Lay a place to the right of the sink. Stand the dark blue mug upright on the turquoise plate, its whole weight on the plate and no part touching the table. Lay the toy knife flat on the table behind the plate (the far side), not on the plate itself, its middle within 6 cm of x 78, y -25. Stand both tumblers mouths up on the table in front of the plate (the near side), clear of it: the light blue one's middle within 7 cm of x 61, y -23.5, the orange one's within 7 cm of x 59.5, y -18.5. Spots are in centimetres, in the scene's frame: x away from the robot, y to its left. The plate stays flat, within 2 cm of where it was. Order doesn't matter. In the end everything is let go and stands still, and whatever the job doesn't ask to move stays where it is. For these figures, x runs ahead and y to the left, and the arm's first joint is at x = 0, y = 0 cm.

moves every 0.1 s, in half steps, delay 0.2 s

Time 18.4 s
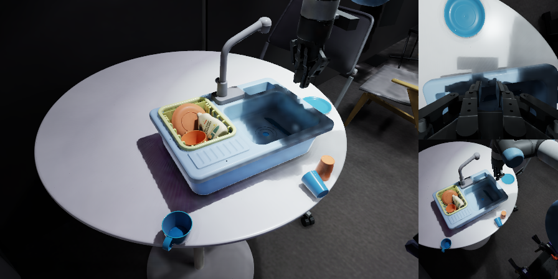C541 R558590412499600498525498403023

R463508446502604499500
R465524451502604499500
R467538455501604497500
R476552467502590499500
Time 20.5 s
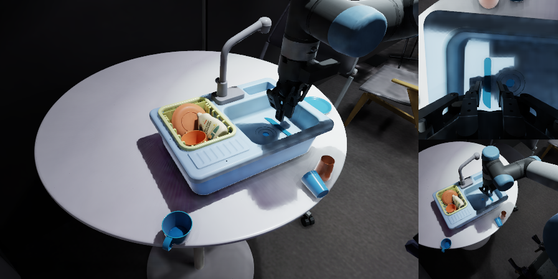C541 R547605396500600500415500448023

R500536500
R502528499
R502522499
R502514499
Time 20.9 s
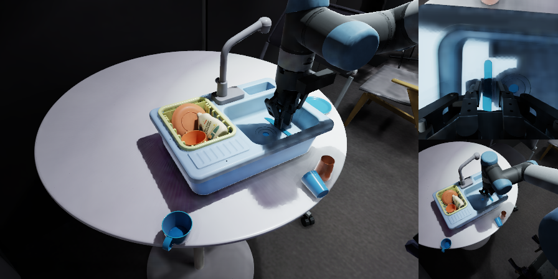C541 R548612396502600501415502448023

R501510502
R501506502
hold
hold
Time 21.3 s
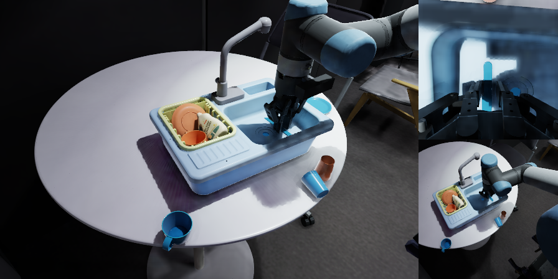C541 R548614396502600501415502448023

hold
R500498500500500500477
R500498500500500500477
R502500499500500500479
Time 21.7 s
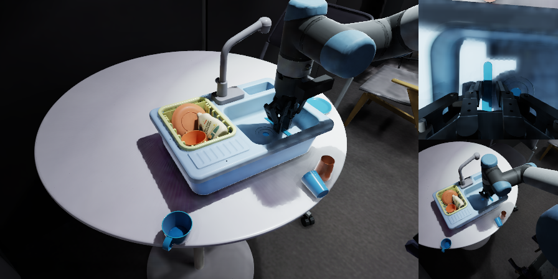C541 R548614396502600501415502448023

R503500501500500500489
R503500501500500500489
R503500501500500500489
hold
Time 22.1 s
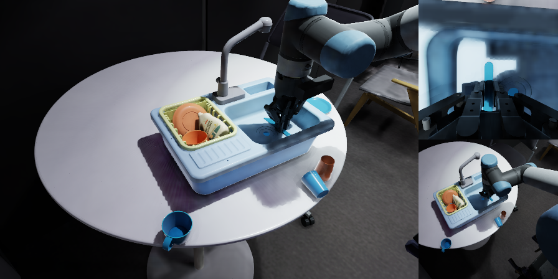C541 R547614396502600501415502447011

hold
R503472501
R503446501
R512406513502484499490
R519386525502468499490
R538380558502446499490
R552392582500438500490
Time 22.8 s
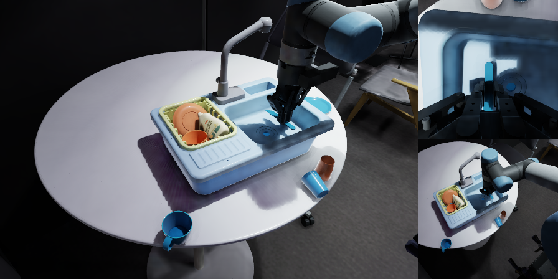C541 R549605397502600501418502443011

R564428612501430502490
R567460624501428502490
R564500632503428501490
R562518632502430499490
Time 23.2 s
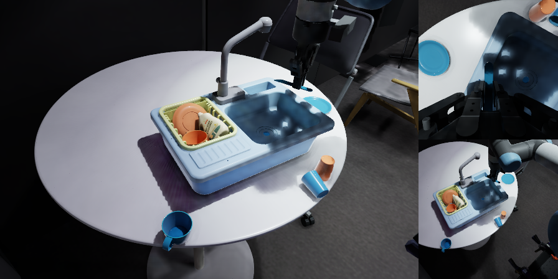C541 R558589412501600502446502416011

R553546627500430500490
R548560625500430500490
R531588608500430500490
R517602597500434500490
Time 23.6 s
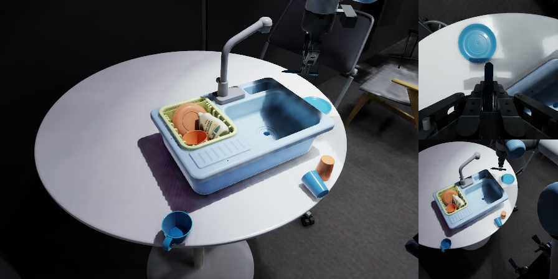C541 R568593435500600503487503401011

R501608566500444500490
R497600546500456500490
R496578521500470500490
R497560514500480500490
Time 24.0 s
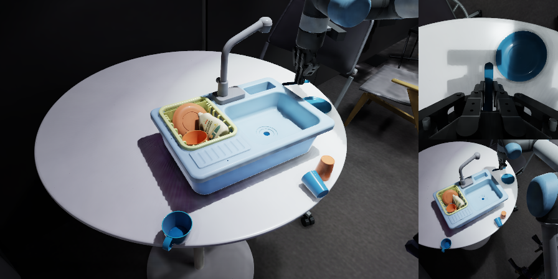C541 R571611450499600502526502404011

R498538505500490500490
R500530504
R499514503
R498506501
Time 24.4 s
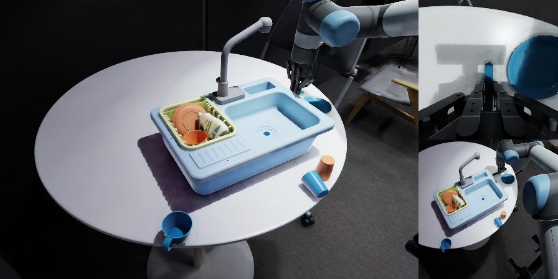C541 R571622453499600502537502407011

R500500500500500500518
R500500500501500502518
R500500500501500502518
R500498500500500500508
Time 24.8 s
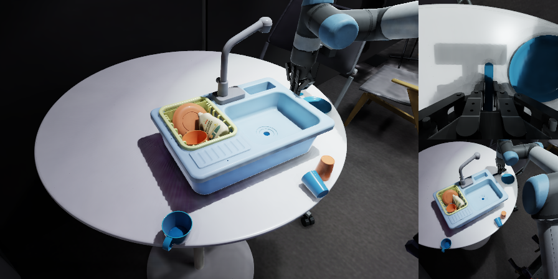C541 R571623453499600502538502407016

R500496500
R500496500
hold
hold
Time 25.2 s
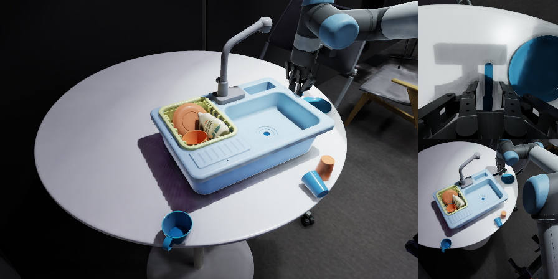C541 R571623453499600502538502407029

hold
R499468496500498500500
R500438494500496500500
R494406457500488500540
R488396423502484499540
R479400383502480499540
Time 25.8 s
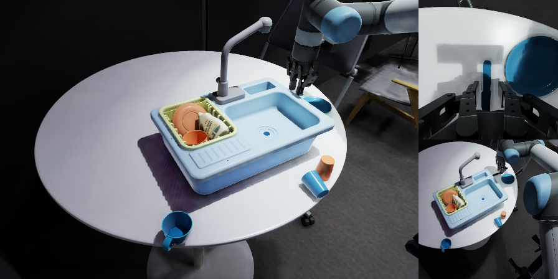C541 R571619452499600501538502408029

R474412370502480499538
R461432360500480500526
R454440359500482500515
R441454360500482500500
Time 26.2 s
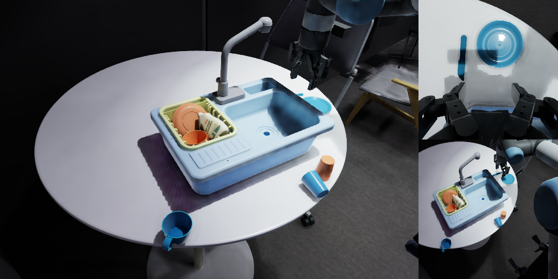C541 R568601431499600502550502413071

R437460359500482500500
R425470362500482500500
R421474363500484500500
R412482367500484500500
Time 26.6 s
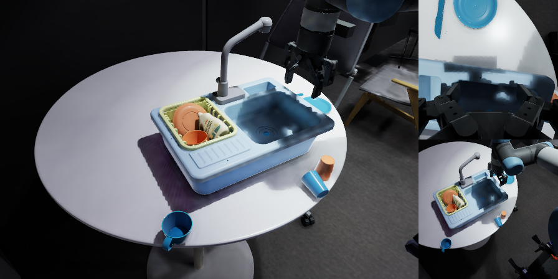C541 R557594406499600501559501419080

R408484369500482500500
R402490373500482500500
R401492376500482500500
R396496380500484500500
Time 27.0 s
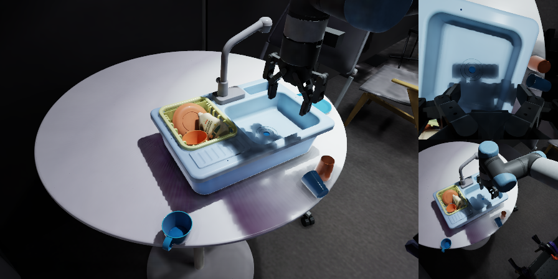C541 R542590382499600501567501426080

R392496382500484500500
R389502385500484500500
R388506388500482500500
R387518390499482498500
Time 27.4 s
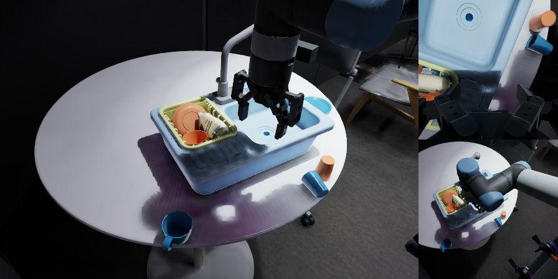C541 R523590361499600500575501433080

R385526391499482498500
R387544395499482498500
R391554400500482500500
R411574419500482500500
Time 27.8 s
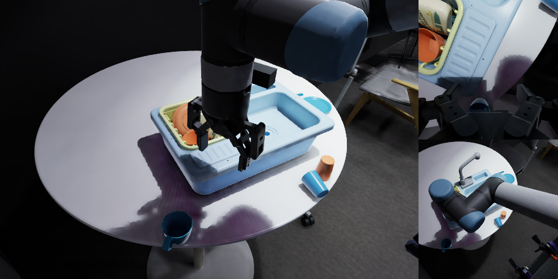C541 R503593341500600500582500442080

R432584437500482500500
R463578467500488500500
R483566485499492498500
R497538499
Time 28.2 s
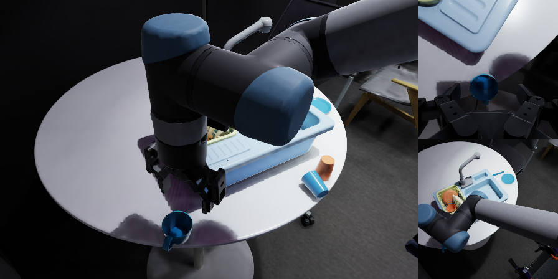C541 R489603328500600500587500450080

R499520498
R499506498
R499504498
R500504500
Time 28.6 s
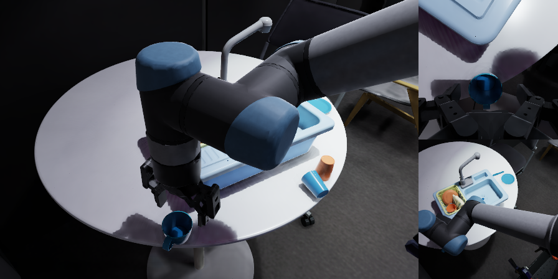C541 R487611326500600500588500453080

R500504500
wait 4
R489514494
R480530487
R480540487
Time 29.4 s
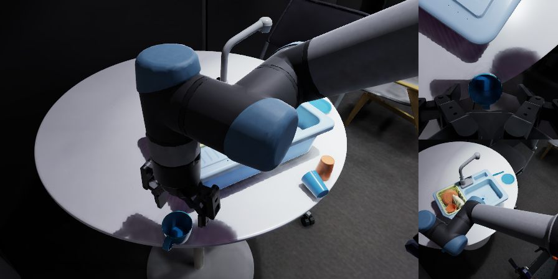C541 R487612326500600500589499453080

R489540494
R497532499
R500528500
R502514499500500500460
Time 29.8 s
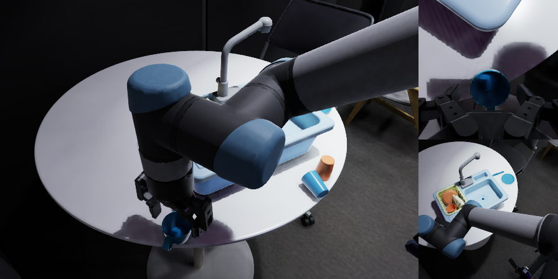C541 R484618324500600500589500454080

R502508499500500500460
R504502499500502500460
R502502499500502500460
R502502499500500500460
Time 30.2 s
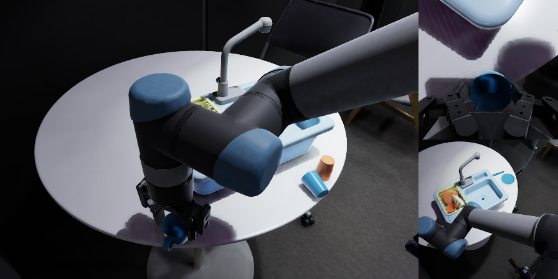C541 R483620324500600500589500454059

R502502499500500500460
R502500499500500500460
hold
hold
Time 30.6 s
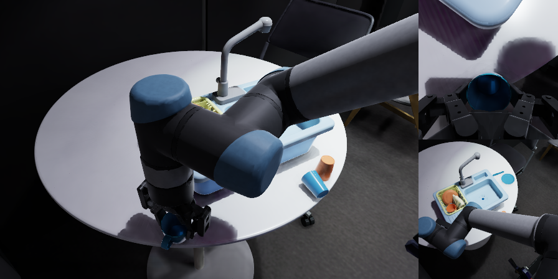C541 R484621324500600500588500453053

hold
R502468499
R504438500500496500490
R532398509500490500490
R557382518501484502490
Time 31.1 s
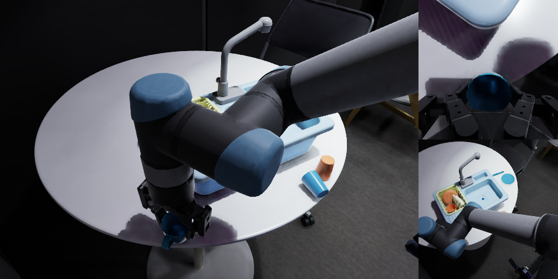C541 R484618324501600500588499453053

R593384538501482502490
R610402553501482502490
R621428576500484500490
R619440592500484500490
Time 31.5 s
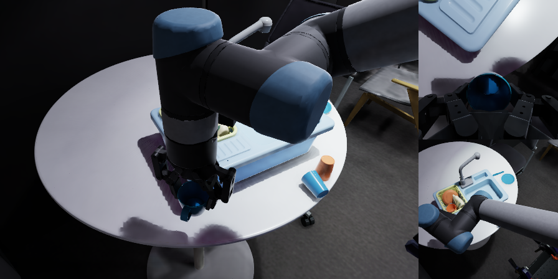C541 R495600328500600500592500462053

R615460609500486500490
R611468615500486500490
R607478621500488500490
R605482622500488500490
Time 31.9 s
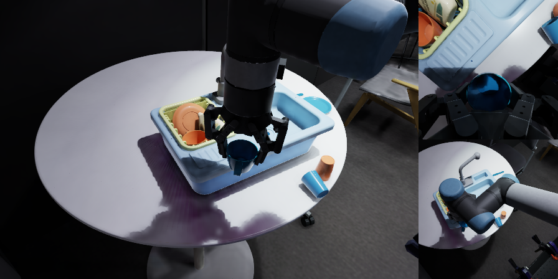C541 R516590344500600500596500471053

R603486627500488500490
R601488628500488500490
R600490630500488500490
R600494630500488500490
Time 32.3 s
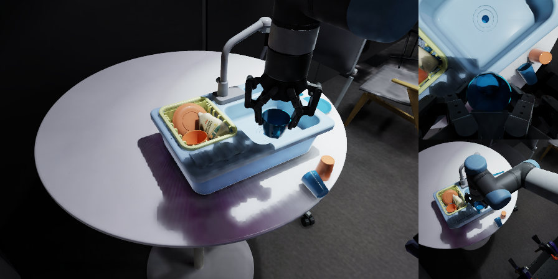C541 R535587366500600500598500479053

R598500631500488500490
R598504631500486500490
R598514631500486500490
R596520632500486500490
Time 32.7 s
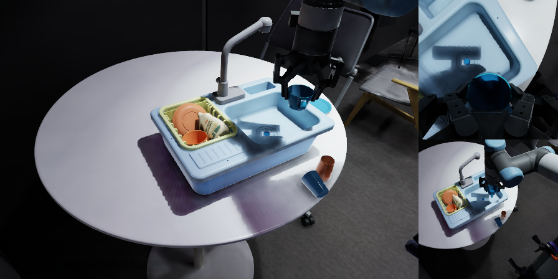C541 R553586389500600500599500486053

R592536631500486500490
R589546630500486500490
R582566624500486500490
R576580620500486500490
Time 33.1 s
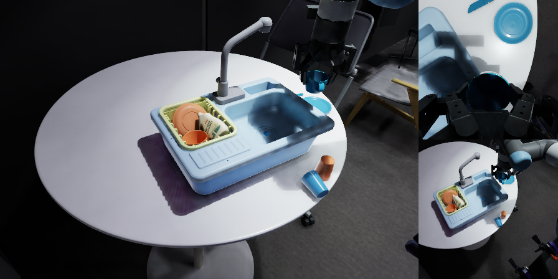C541 R570590413500600500600500495053

R560598601500484500490
R549606584500484500490
R528596549500488500490
R516578528500492500490
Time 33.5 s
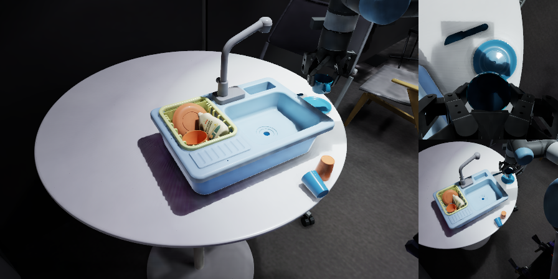C541 R582605432500600500600500505053

R506554509
R503542503
R503522501
R502512499
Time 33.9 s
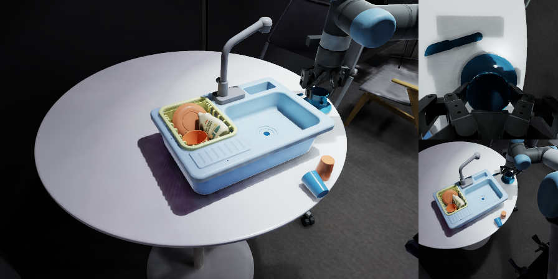C541 R585617437500600500600500510053

R503506501498502501523
R502506499498502501523
R501504502500500500523
R501504502500500500516
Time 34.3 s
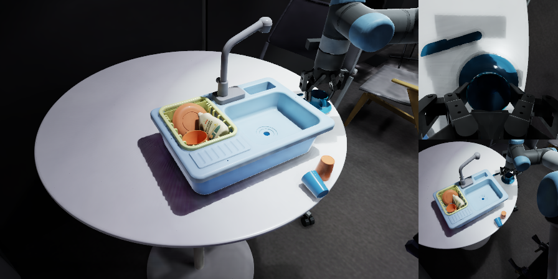C541 R585619437500600500600500510056

R501502502500500500505
hold
hold
hold
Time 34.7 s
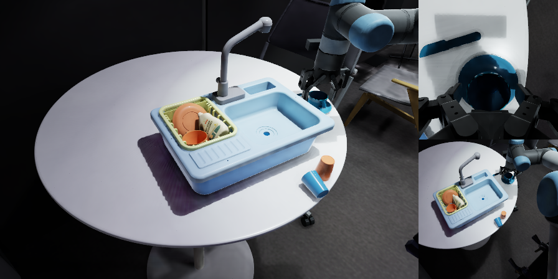C541 R585619437500600500600500509076

R500472500
R500444500
R492412475501498497475
R484398450502496495475
R471398411504496494477
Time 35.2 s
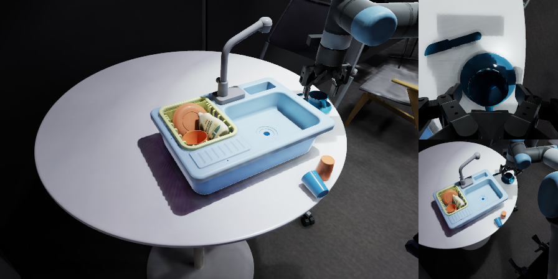C541 R585614437500600500600500509075

R462410390505494491492
R456430369505494491500
R455440367505494491500
R455456361506496493500
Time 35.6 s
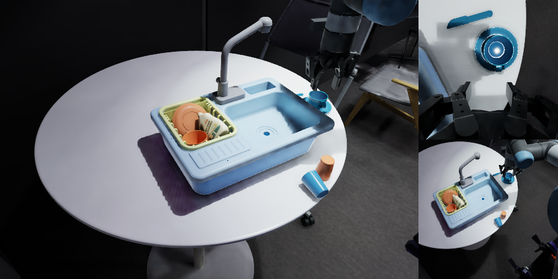C541 R580599421504600501599495512051

R454464359505494491500
R453478357505494491500
R453484357505494491500
R454502359505494491500
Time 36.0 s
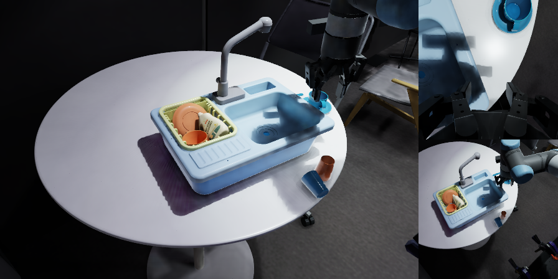C541 R572592396510599504598490515051

R454510359505494491500
R454534365505494491500
R454548370505494491500
R463568398503494492500
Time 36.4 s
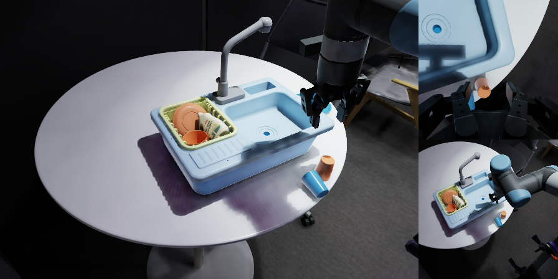C541 R564594371515599507597484519051

R473574422503494492500
R490568463
R500556483
R504530500
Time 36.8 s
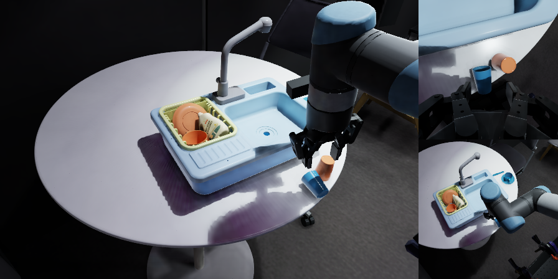C541 R558606354519598509595479522051

R502512499
hold
hold
R503516497500498500500
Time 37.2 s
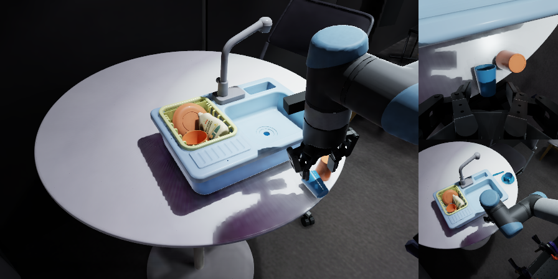C541 R558611353520598510595478522051

R503534492500496500500
R506548493
R507548497
R507540501
R507532501
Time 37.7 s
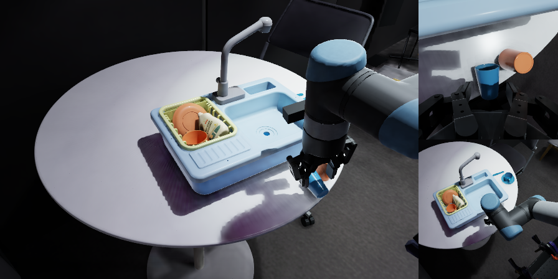C541 R559617352520598510595478524051

R504516500
R502506499
R502500499500498500460
R500500500500498500460
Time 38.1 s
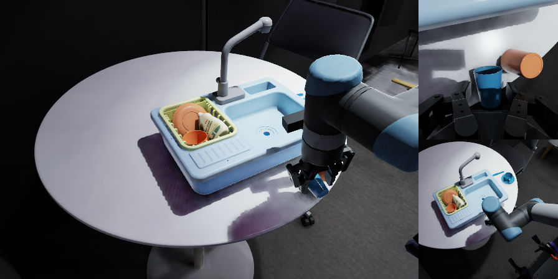C541 R560622352520598510595478524051

R500500500500500500460
R500498500500500500465
R500500500500500500465
R500500500500500500465
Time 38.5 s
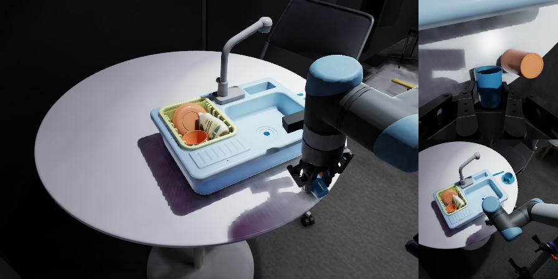C541 R560622352520598510595478524035

hold
hold
R497474499494492502490
R492448497486486503490
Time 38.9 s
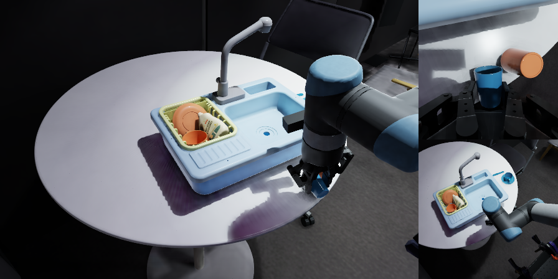C541 R560622352520598510595478524035

R490412496463466510490
R490398497447454517490
R503390514436438534490
R514398529435436548490
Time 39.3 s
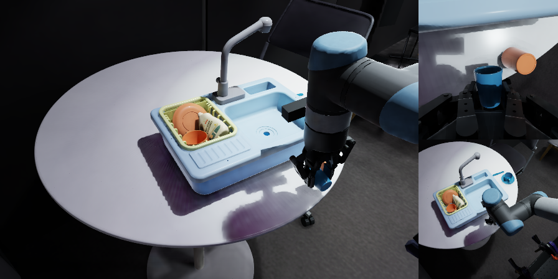C541 R559612351516599498591486539035

R532414558442438564490
R539428577447444573490
R553448599460454583490
R557460611467460589490
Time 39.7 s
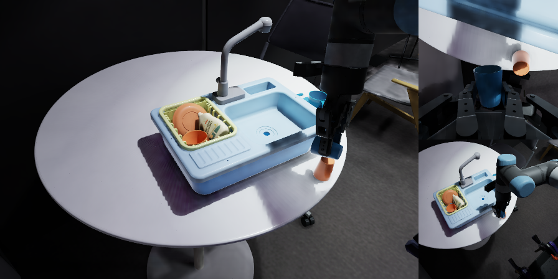C541 R562595357494592462567533567035

R560480618482474595490
R558490619493482600490
R554508614508496600490
R552520613516504599490
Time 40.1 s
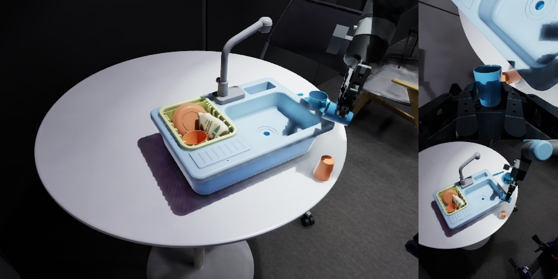C541 R572588376459569441520570569035

R547542606529518594490
R544554603538526588490
R535576592548538578490
R528590586554544569490
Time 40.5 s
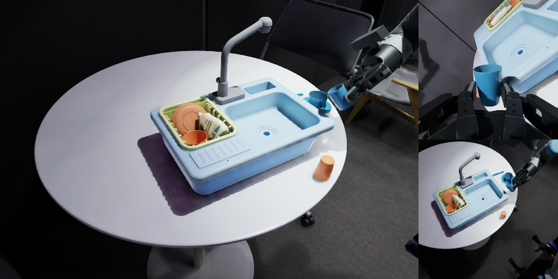C541 R581592396422539450481561577035

R520596565553548552490
R516592550548546539490
R508574525535536523490
R506562515525526514490
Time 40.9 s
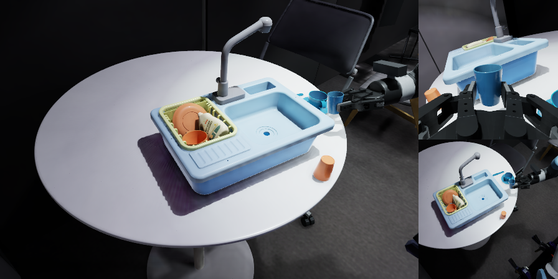C541 R585607410402514483486524596035

R501544504511512506490
R503536501503506503490
R500520500
R500510500
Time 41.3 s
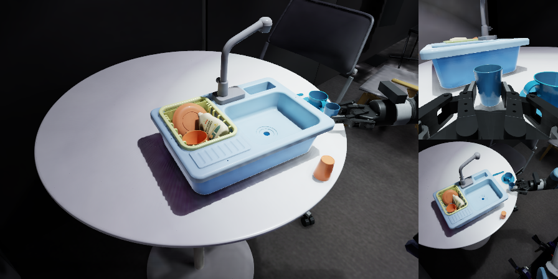C541 R586617413400507499499509600035

R500504500500500500515
R499504498500500500515
R499502498500500500515
R499502498500500500510
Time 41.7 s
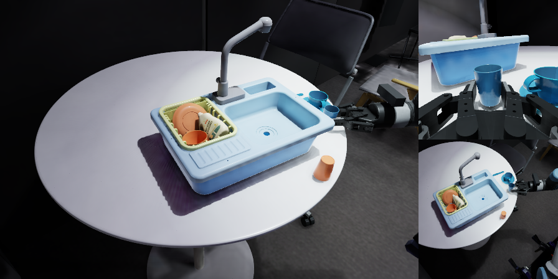C541 R586619413400507499500509600038

hold
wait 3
R529498501
R558496500
R563474507504496500507
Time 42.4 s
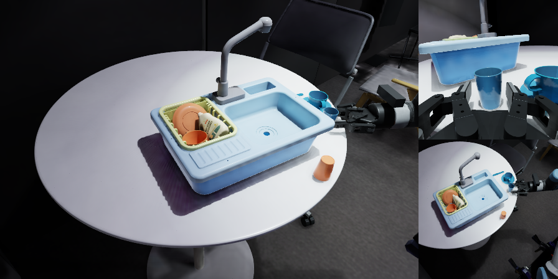C541 R586619413400507499500509600050

R547454509508494503507
R511426500513490506505
R489412483514490507500
R468430437510492504500
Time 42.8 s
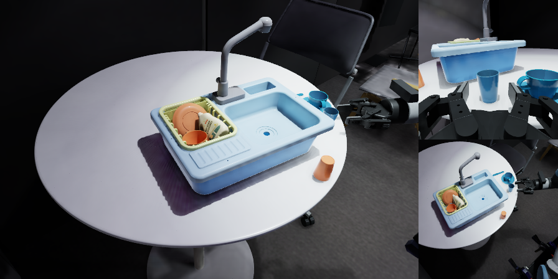C541 R595614413400505497497507600057

R465456402505496502500
R469502368
R475524363
R483550360504500499500
